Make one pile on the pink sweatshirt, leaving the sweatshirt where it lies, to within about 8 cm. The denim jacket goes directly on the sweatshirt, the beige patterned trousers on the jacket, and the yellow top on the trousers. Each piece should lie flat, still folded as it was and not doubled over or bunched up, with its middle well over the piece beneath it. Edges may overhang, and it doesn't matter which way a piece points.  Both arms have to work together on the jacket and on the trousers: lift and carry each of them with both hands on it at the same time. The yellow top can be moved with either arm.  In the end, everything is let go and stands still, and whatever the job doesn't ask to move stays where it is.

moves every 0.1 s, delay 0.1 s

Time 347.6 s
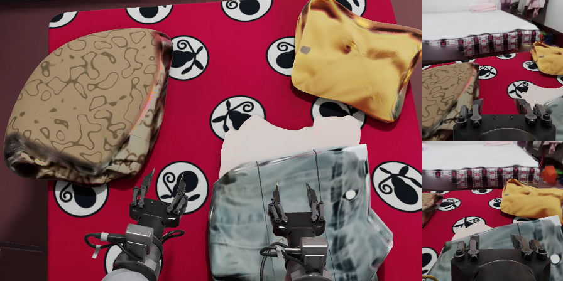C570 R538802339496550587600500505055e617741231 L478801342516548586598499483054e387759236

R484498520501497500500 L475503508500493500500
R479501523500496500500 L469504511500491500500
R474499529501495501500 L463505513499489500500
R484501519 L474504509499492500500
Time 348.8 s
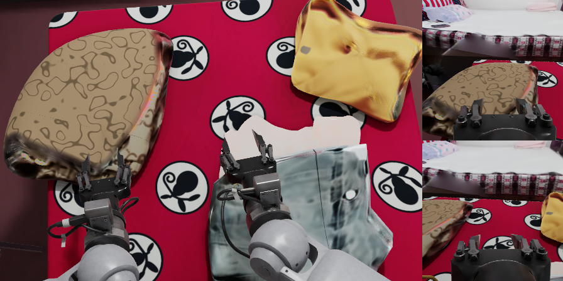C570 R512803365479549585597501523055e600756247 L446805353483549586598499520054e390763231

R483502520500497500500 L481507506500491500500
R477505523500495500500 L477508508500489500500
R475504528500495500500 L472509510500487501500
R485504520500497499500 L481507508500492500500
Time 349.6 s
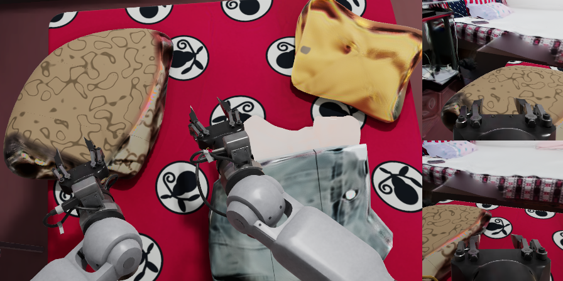C570 R495805382469549581594501535055e588760262 L428810359459549577588499547054e400768234

R485505520500497499500 L482507508500493500500
R478508523499495500500 L479511510499491499500e517507504
R475507528500495500500 L475514512499490499500e521508506
R485505521 L482510508499493500500
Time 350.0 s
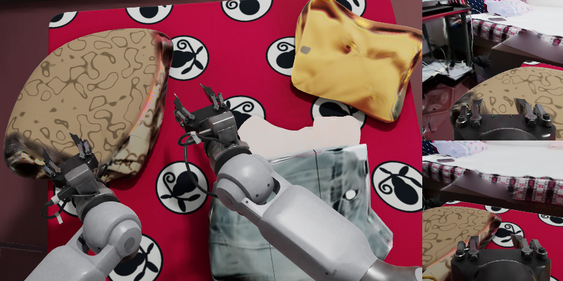C570 R486807390463549579591501542055e581759270 L420814362451550571582499557054e405771236

R484507519500497499500 L485512507498496500500
R478507523500495499500 L487512510498497499500
R476507529500495500500 L485515511498496498500
R485506521 L490511507499497499500e508502504
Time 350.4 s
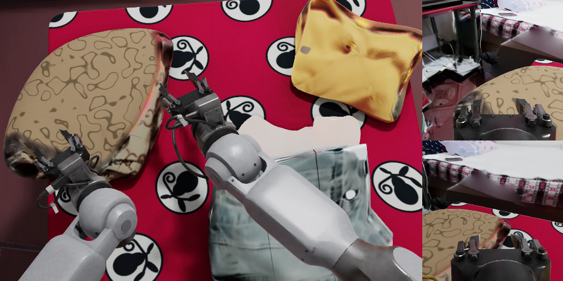C570 R478810399458549576588501547055e573758277 L415819365447552567578500562054e408772239

R487509520499498499500 L494507505499499499500e506502501
R480512522499496498500 L496507503
R479510526499496499500 L496508502499499499500
R489509519 L498507502
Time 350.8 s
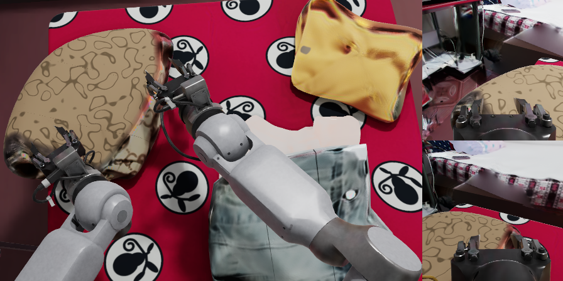C570 R469813407454550573585501552055e564756284 L412822367446554565577500564054e410772240

R495512515499500498500 L499502502
R492513512498500498500
R491511511498499498500
R494509510
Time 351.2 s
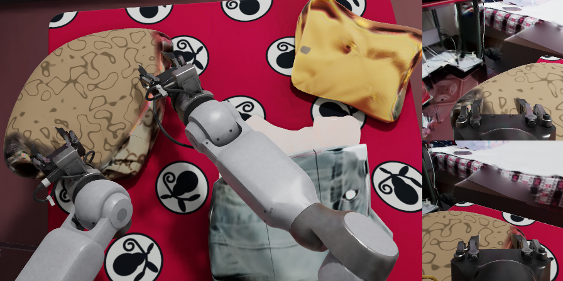C570 R466818412454553571584501554055e555753289 L412823367446554565577500564054e411772240

R497508508499500499500
R496507506
R496504506499500499500
R495505505
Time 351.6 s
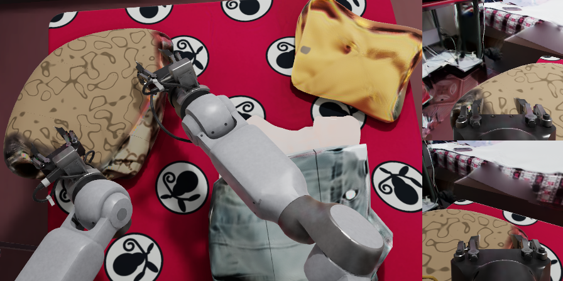C570 R464821415454554570584501554055e550751291 L412823367446554565577500564054e411772240

R495504505
R496505505499500499500e490491508
R498503503e494492507
R498499503
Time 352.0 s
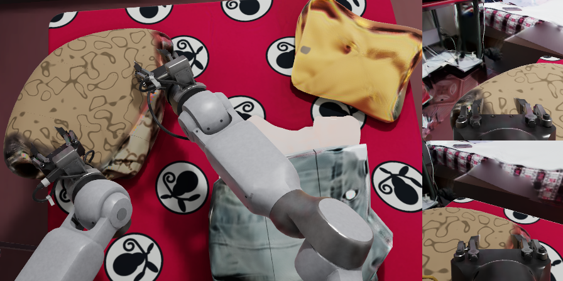C570 R463823416454556570584501554055e546750293 L412823367446554565577500564054e411772240

R498500501
R498499500
R497498500
R497498500
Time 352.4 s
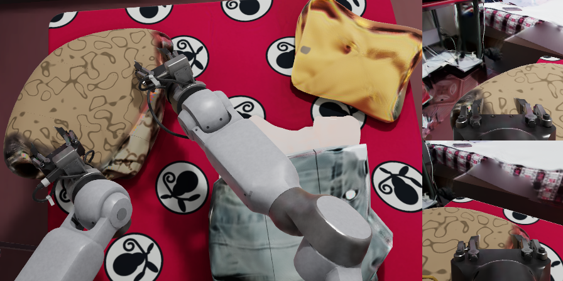C570 R463823417455556570584501554055e546749294 L412823367446554565577500564054e411772240

hold
hold
hold
hold
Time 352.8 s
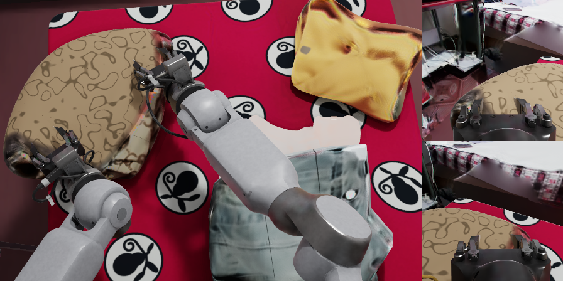C570 R463822417455556570584501554055e545749294 L412823367446554565577500564054e411772240

hold
R499507501 L500507499
R499514501 L500514498499499500500
R500519501500500499500 L500518496
R503519501 L501517497
R503515501 L500514497
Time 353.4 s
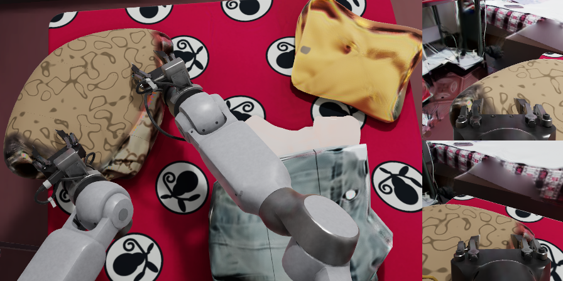C570 R461827417454555570584501554055e541749294 L411827367446555564576499565054e412772241

R504511501 L501512497
R504507500499500499460 L502508498499500500460
R504507499499500499460 L502507497499500500460
R504507498499500499460 L500507496498499500460
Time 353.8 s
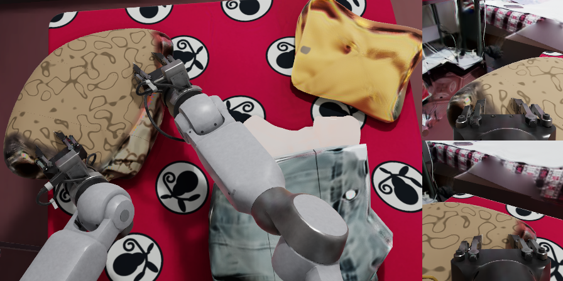C570 R461829418454555570584501554037e537748294 L412829368446554565576499565035e413773241

R502507497499500499473 L500507495498499500475
R501507497499500499486 L501506496499500500489e496498503
R503506497499500499491 L501506496499500500490e495497503
R503504497499500499491 L502504497498501500490
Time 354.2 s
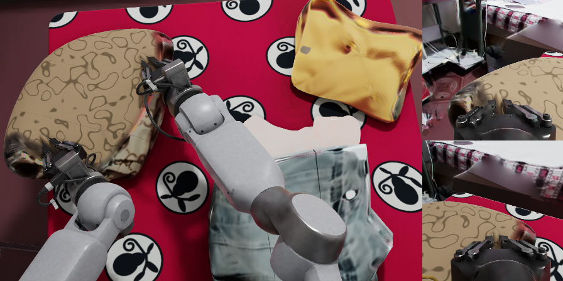C570 R461829418454555570584500555010e537748294 L411830367445554564575499566011e412772241

R503502497499500499491 L502502497498501500490
R503492498 L502492497
R502483498e523496504 L502482497
R501465501e531493506 L502466499
